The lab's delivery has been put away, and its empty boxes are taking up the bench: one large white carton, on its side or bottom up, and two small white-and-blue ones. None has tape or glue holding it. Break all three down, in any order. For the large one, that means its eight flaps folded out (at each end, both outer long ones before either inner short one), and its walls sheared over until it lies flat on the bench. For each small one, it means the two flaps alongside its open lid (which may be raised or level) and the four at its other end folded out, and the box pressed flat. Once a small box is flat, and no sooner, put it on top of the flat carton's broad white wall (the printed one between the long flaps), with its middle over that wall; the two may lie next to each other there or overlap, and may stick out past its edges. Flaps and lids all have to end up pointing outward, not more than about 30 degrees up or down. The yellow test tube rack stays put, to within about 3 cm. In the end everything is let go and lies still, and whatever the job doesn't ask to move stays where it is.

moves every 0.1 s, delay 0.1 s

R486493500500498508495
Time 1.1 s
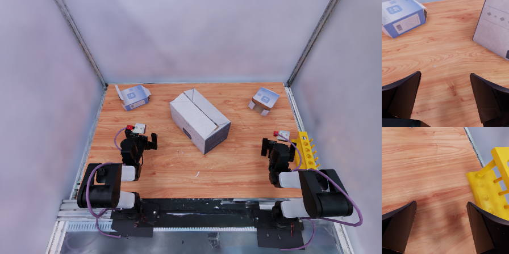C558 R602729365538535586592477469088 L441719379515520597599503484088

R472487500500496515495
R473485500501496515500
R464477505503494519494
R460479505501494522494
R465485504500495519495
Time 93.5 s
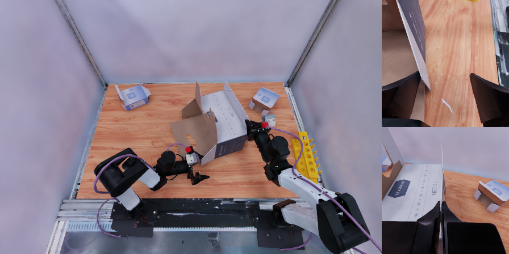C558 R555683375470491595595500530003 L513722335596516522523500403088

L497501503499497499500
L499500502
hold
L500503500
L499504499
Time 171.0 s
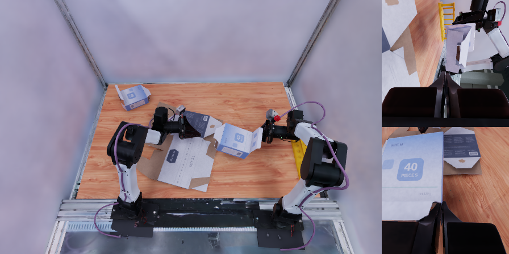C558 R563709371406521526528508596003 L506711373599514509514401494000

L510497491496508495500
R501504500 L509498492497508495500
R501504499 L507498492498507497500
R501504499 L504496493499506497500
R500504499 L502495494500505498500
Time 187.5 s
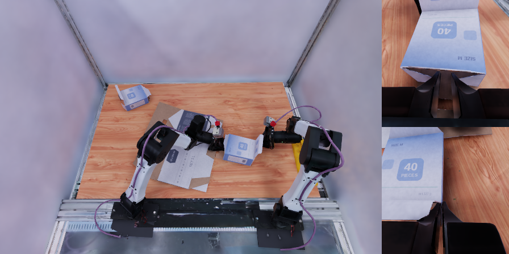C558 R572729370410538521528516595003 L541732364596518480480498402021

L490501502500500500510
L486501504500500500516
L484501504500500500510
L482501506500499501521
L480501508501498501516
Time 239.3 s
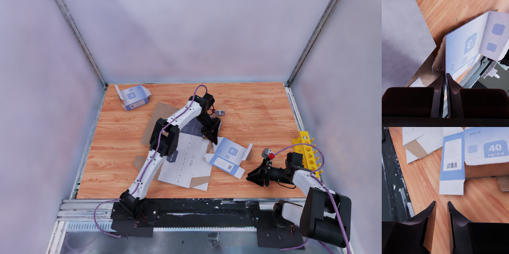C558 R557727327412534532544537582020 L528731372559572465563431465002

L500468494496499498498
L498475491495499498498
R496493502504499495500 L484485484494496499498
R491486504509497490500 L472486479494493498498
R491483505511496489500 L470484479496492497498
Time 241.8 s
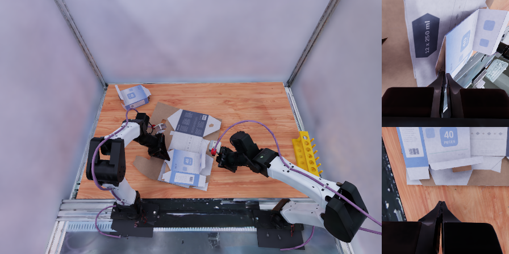C558 R522713334432570520525497597000 L468725347567574495574433497002

R457492513500500498500 L477502478500495494498
R460494511499500498500 L482503479499496494498
R469496507499500498500 L489503480499497494498
R474497505499500498500 L494503481498498494498
R479497503499500498500 L497502483498498494498
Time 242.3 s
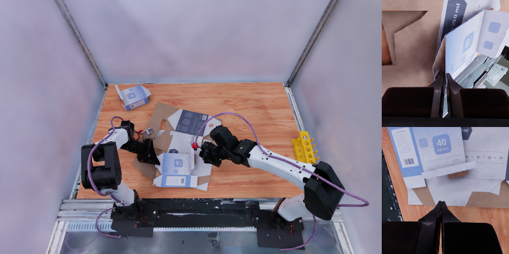C558 R507712339434573516523499597000 L457728343568574501574432502002

R482497502 L500500485498499494498
R485497501499500499500 L502500486498499495498
R487497501 L503499486498499495498
R490498500 L505501487497499495498
R493498499 L506503488497499495498
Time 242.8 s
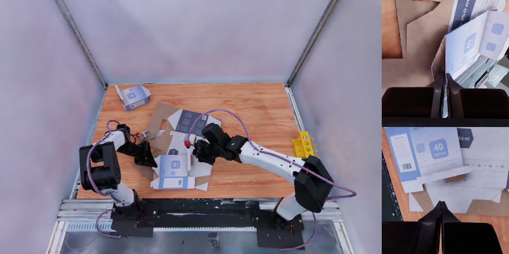C558 R502712340435575514522501597000 L453729341568573503573432502002

R495497499 L507505490497499495498
R495497499 L507505490497499495498
R495497499 L507504492498499495498
R495496500 L507503493498499495498
R495497500 L507502493498499495498
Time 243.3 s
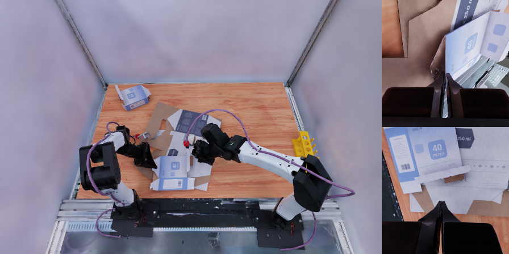C558 R501712339435575513522502597000 L453731340568573503573432502002

R497497501 L507502493497499495498
R498498502 L507502493497499495498
R499499501 L507501494498499495498
R499499501 L506499497499499495498
L505497500500499496498
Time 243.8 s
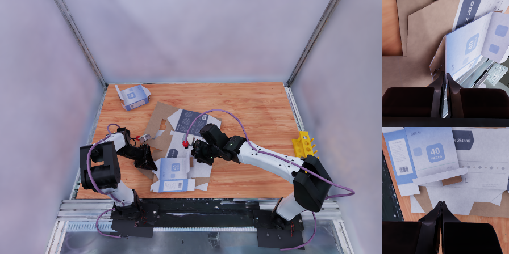C558 R500712339435575514523501597000 L454732338569572501572431503002

L504496501500499497498
L503497501
L502498501
hold
hold
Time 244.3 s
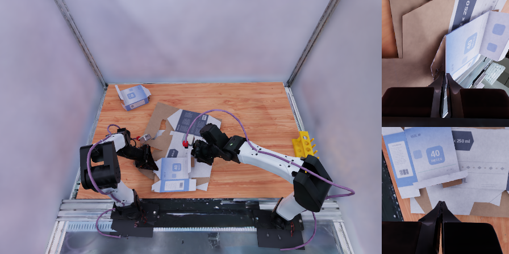C558 R500712340435575515523501597000 L455731338571570502570429504002

hold
hold
R485502502 L501498503
R471504505 L501496505
R467504507 L501496506
R464510507 L501497509
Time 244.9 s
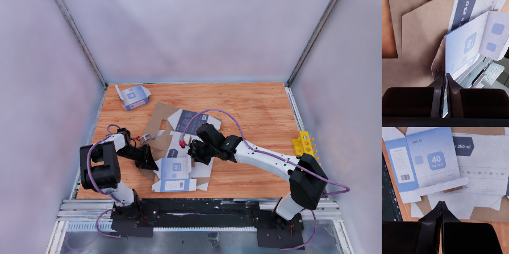C558 R495712340435575514521501598000 L455731338571570502570429504002

R466514506 L502497511
R471512506 L502497512
R477519506 L502498511
R484524507 L501499510
R503517508 L501498509
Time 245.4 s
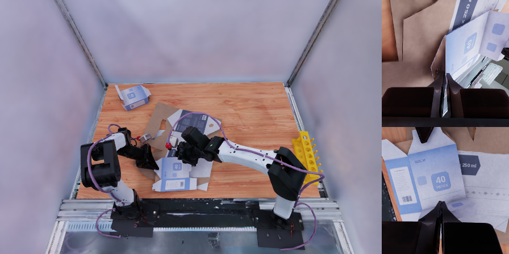C558 R484718341435575513521501598000 L455732339571570501570429506002

R519512506 L500498508
R532511503 L500497508
R538509502 L500497508
R532501504 L500497508
R523499503502499502500 L500497507
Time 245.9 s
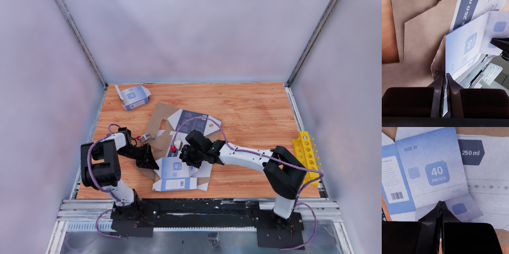C558 R490727342437577514524502597000 L455732340571570501570429506002

R517501501502498502500 L500498505
R514504498502497502500
R515505497
R515503498
R513500499
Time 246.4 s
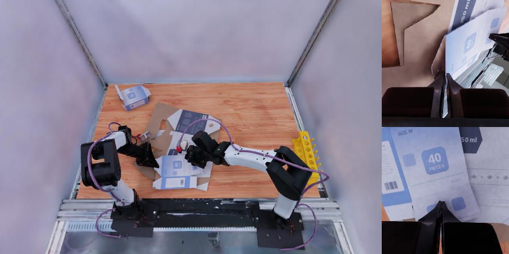C558 R494729342437576515523501597000 L456731341571570502570429504002

R511500500
R509501500
R509502499
R508502498
R509501497
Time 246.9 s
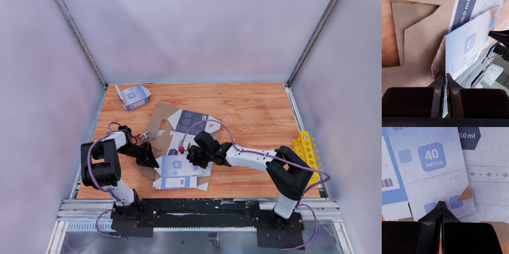C558 R495731343436575516524500597000 L456731341571570502570429504002

R510501497
R510501497
R510501496
R510501496
R509501496
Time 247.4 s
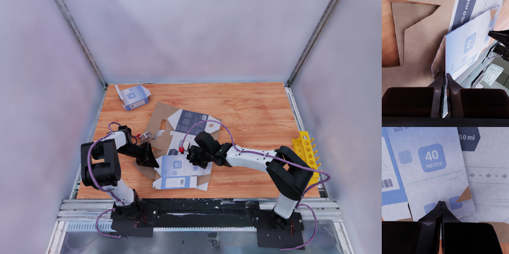C558 R495731343435574516523499597000 L456731341571570502570429504002

R507502497
R505502497
R503502498
R503502498
R502502498
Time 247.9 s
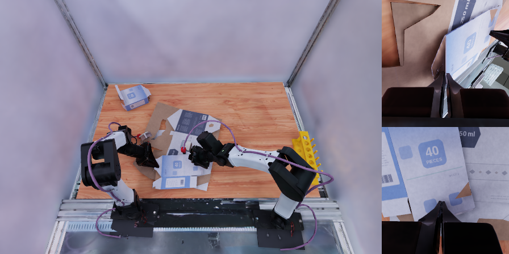C558 R497730343434574515522500598000 L456731341571570502570429504002

R502502498
R502502498
R502502499
R501502499
R501502499
R501502499
R501502499
R501502499
R501502499
R501502499
R501502499
R501502499
R501502499 L500500499500500500514
R501502499 L500500499500500500512
R501502499 L500500499500500500510
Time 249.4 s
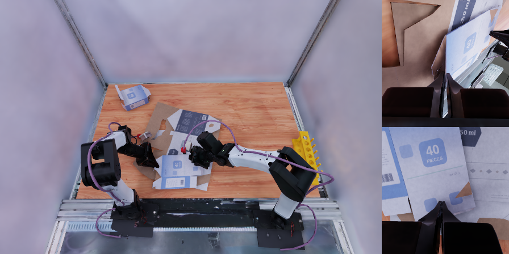C558 R498731343435575515522500598000 L456731341571570502570429505008

hold
R498499502
R498499502
R498499502 L489490499
R498499502 L479480499
R498499502 L471472498
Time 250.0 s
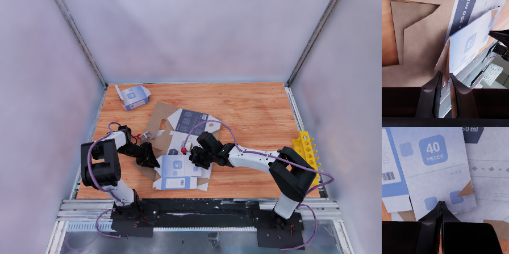C558 R498731342436575514522501598000 L455730341571570502570429505014

R498499502 L478470497
R498499502 L491471491499504501500
R498499502 L509481487498506501487
R498499502 L519488489499505501487
R498499502 L521508492500504501493
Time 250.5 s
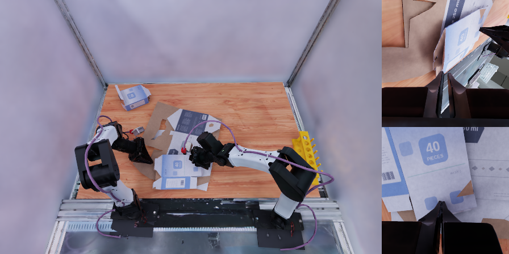C558 R498731342436576514522501598000 L450721343572569503569428504004

R498499502 L517526494
R498499502 L510528496
R498499501 L500531498
L492531502
L492525500
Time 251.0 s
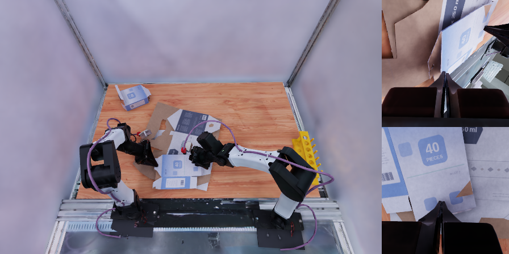C558 R498731343436575515522500597000 L455727341571570500570429503000

L494518497
L497500495504504501500
R501501499 L499488493505509502500
R501502499 L501483483506513503500
R501501499 L502479476507515504500
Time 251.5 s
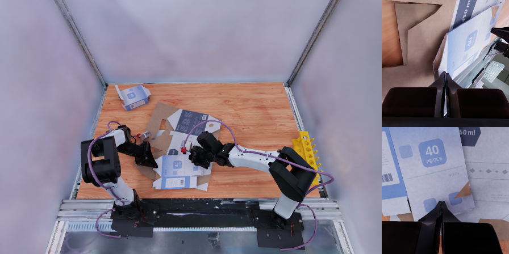C558 R497730343435574515522500597000 L454730341572570499570428502000

R504487498 L502480471507515505500
R507472498 L502483469505514505500
R509462499 L501488469503512504500
R518455504501506503500 L501498459502514504500
R526453510504512506500 L501507450502516503500
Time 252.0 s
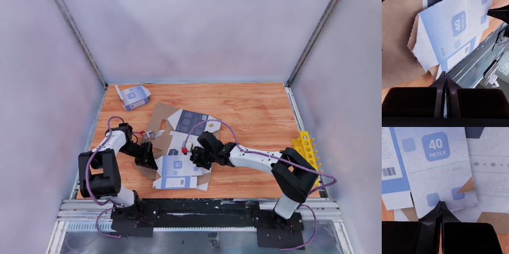C558 R500729341438577513522502597000 L456723335569573496571432484000

R532460512505515507500 L501512445502517503500
R540468512504519507500 L498517458502513503500
R542475510503520506500 L496521474501509502500
R538478510503519506500 L494522485500505502500
R537475511504520507500 L493522491501504502500
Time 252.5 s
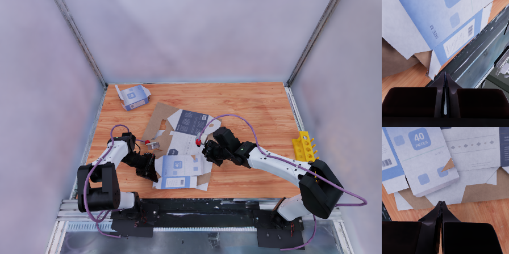C558 R513718344437572528540500592000 L458726322567574489569433473000

R538473513505520508500 L492520494501503502500
R536475512505519507500 L492517496501503502500
R538474512505520507500 L493514496
R539474512505521507500 L494511495
R537479510504519506500 L495509494
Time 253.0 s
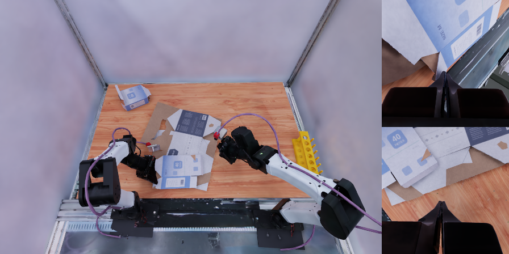C558 R527710347440566545560499580000 L457730321566574488569433471000

R541486508505520505514 L496507493
R544492506506522504508 L496507493
R537497504505519503507 L496506494
R538494507507520504500 L497504497
R540491510509521504500 L498502499
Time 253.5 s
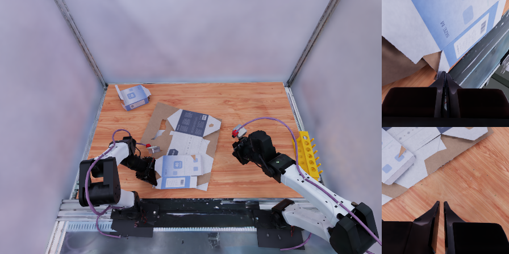C558 R542708348450562561577499564007 L456732320565574487569434471000

R535492509508519504500
R538490511510521504509
R539489512511521504509
R534491510510518504508
R539490510511520504507
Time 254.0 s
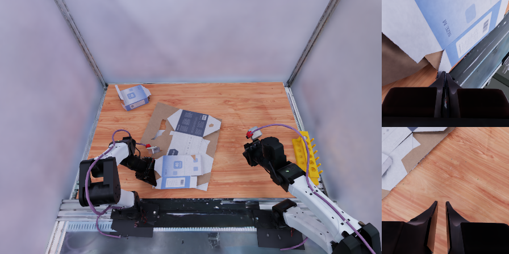C558 R556710349464557574589498545014 L455732320565575487570435470000

R541488511512521504506
R534489510511518504500
R537489510511519503506
R535489511510518503506
R534489510510518503500
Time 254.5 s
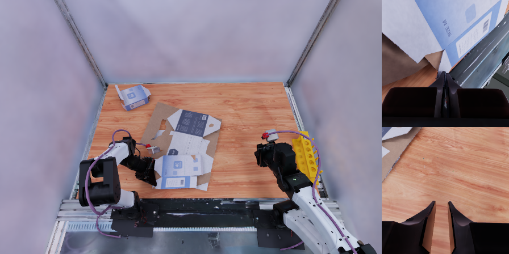C558 R570710350481550584597497524023 L455732320565575487570435470000

R526489509509514502500
R521488508509512502505
R518488508509510502505
R520488508509510502500
R519488507508510502500
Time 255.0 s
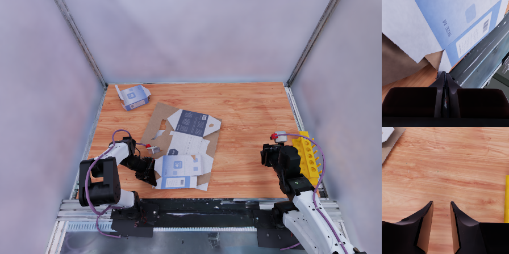C558 R578711351493546589600498509030 L455732320565575487570435470000

R516487507508508501500
R514487507508507501500
R513488507507507501500
R514489506507507501500
R513488506507507501500
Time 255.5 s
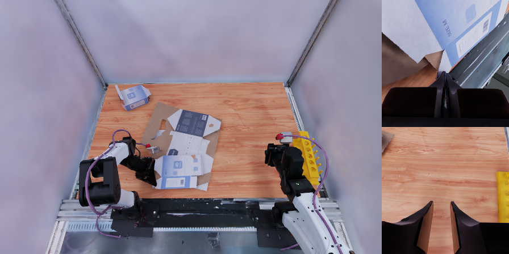C558 R583710351499543590600499501030 L455732320565575487570435470000

R510489506507505501500
R507488505506504501500
R505488505506503501500
R504488505506502500500
R503488505506502500500
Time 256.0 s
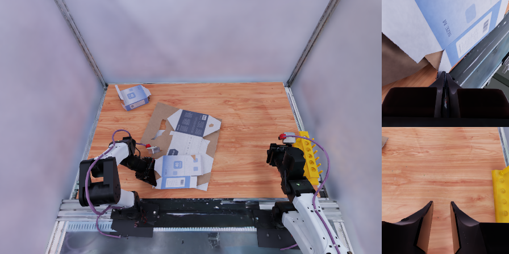C558 R585710351503542591600500497030 L455732320565575487570435470000

R503489505505502500500
R503490505505502500500
R503493503503502500500
R502495502
R501497501
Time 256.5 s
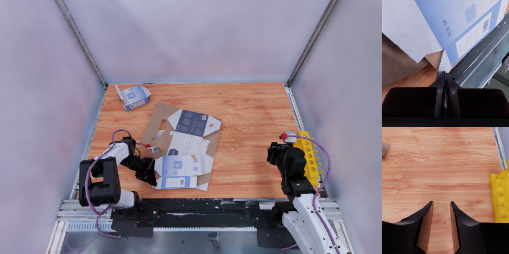C558 R586708353504539592600500496030 L455732320565575487570435470000

hold
hold
hold
L500482503
L500465506
L494461520506495499514
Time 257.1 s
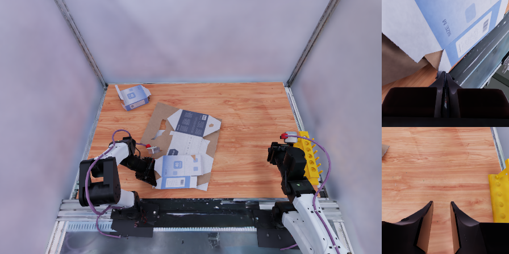C558 R586708353504538592600500495030 L455731319565575486569434471000

L488463535514490499506
L489475528513490499506
L488479531514488498500
L488479536517488497500
L490479536516489497500
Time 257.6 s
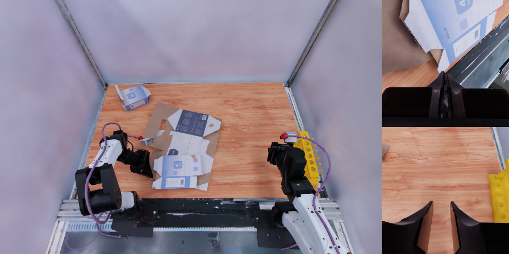C558 R586708353504538592600500495030 L451723327565576500573438472004

L488478544520488498506
L487477548523488498506
L488479544521489498500
L485476549523488499500
L484474553525487499500
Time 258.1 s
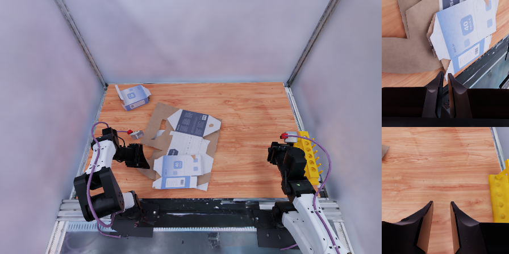C558 R586707353504538592600500495030 L446720337564574521577441476009

L486475547522489499500
L484473551525488499506
L483471553526487499506
L484473547523489500500
L483471549525488500500
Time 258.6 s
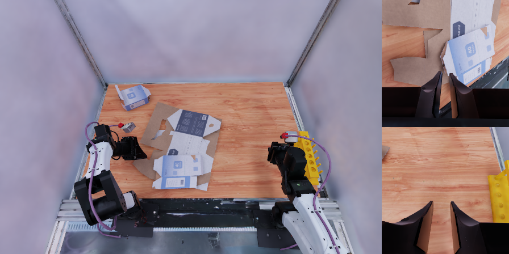C558 R586707353504538593600500495030 L441716350559568543580445478014

L482472550525487500500
L485475543522489500500
L483481544520488505506
L482486546519486511506
L478491551519483516507
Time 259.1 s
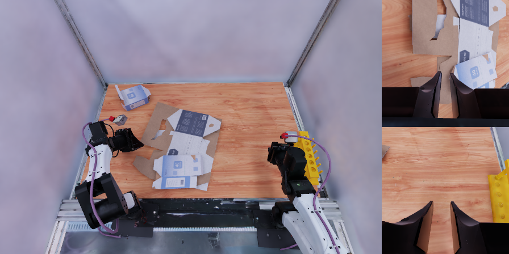C558 R586707353504538592600500495030 L436712362550559563584449481017

L474493554519480520500
L470491557519478522506
L466490559519476523500
L465491559519475523506
L464491558519475524500
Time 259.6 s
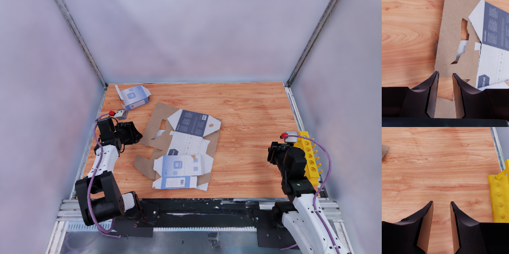C558 R586707353504538592600500495030 L430715376526559576595469492026

L464488558520475524505
L463484558521474524500
L463481558522474523505
L463477558523474523500
L465471556524475522506
